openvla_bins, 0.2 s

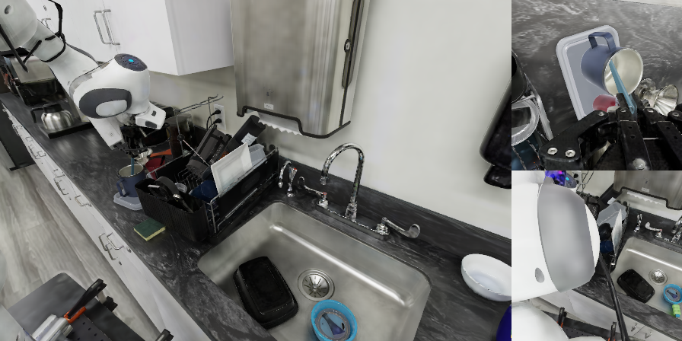R -414 -60 852, -34 58 74, -65 -71 26, 10. Camera 740, -3 -86 -51

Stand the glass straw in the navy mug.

128 128 128 128 128 128 0
